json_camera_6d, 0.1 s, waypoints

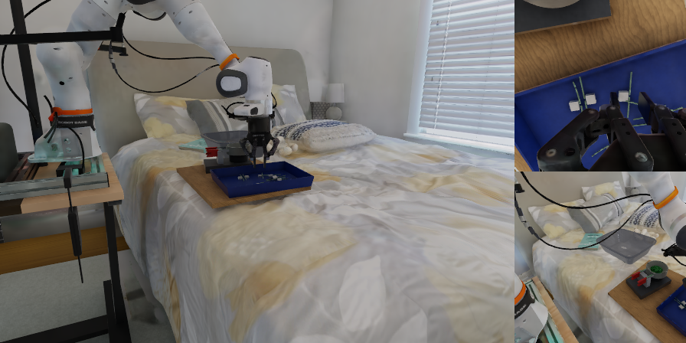R 8 -24 1146, 2 96 27, 100 -3 4, 31. Camera 344, 0 -97 -25
{"arm": {"position": [0.008, -0.024, 1.146], "rotation": [-0.050, -0.272, 0.961, 0.999, -0.028, 0.044], "gripper": 0.031}}

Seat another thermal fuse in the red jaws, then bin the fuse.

{"arm": {"position": [0.010, -0.016, 1.149], "rotation": [-0.057, -0.281, 0.958, 0.998, -0.032, 0.050], "gripper": 0.030}}
